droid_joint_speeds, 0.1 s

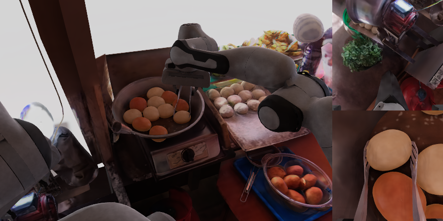R joints 23 54 -1 -52 10 96 -94, 679 11 217, -21 8 -98, 34 94 0, 55. L joints 32 -59 15 -153 13 95 35, 154 512 408, 0 -1 -100, 75 -66 0, 78. Camera -242 279 983, 72 -15 -67, -20 -98 0

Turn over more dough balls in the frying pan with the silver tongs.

[-0.01, -0.01, 0.01, -0.02, 0.02, 0.01, -0.02, 0.36, 0.00, 0.00, 0.00, 0.00, 0.00, 0.00, 0.00, 0.00]
